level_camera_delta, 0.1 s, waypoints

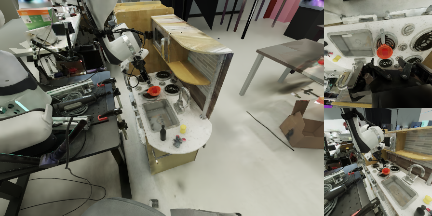R -91 529 781, 36 93 3, -24 6 97, 87. Camera 662, 0 71 70, 100 0 0

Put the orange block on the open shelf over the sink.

R500511513507501502500
